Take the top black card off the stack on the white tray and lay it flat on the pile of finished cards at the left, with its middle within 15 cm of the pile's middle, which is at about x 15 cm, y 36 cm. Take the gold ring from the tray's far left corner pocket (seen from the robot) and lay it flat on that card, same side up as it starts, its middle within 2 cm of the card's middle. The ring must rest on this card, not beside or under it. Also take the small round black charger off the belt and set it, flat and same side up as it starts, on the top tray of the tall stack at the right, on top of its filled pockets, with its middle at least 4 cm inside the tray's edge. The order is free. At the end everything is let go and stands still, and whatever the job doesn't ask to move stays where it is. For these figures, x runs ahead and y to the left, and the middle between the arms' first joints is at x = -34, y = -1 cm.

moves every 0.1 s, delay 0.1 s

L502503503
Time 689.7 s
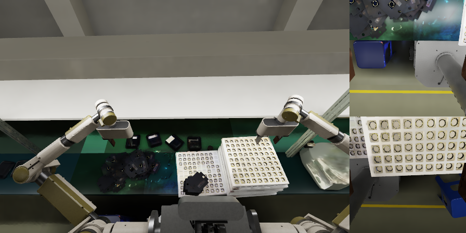C552 R611707368500600500600500502084 L425707366500600500600500501084

R499502498 L506512511500501502500
R499503498 L514525522500504504500
R500502499 L524538530500507505500
L534550533501509506500
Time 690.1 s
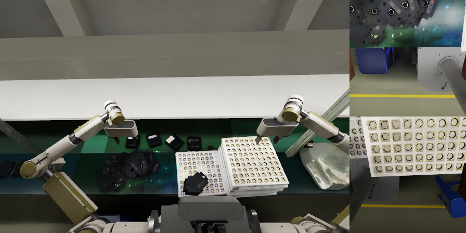C552 R611707368500600500600500502084 L430714373496600502600504497084

L545563534502511506500
L557573530502514505500
L569582522502517504500
L581587510502519502500
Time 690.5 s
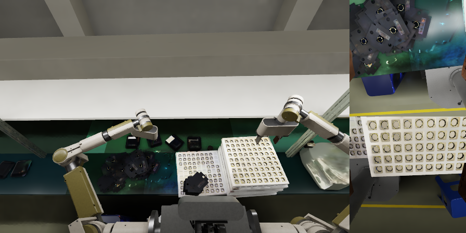C552 R611707368500600500600500502084 L452742388490599509597512479084

L591588497502521499500
L597583483501521497500
L600575469501520495500
L599564458502519493500
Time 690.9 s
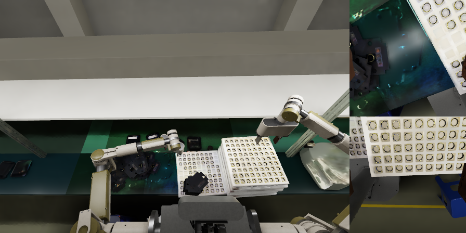C552 R611707368500600500600500502084 L498780385499598517584510447084

L594552451501517492500
L583538451500514492500
L569526456501511493500
L550516465500508495500
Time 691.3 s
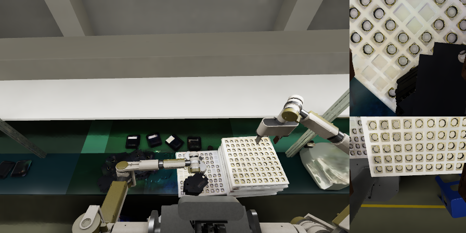C552 R611707368500600500600500502084 L532795368514597519573503431084

L527509479499505497500
L508505492
L498504499
L496503501
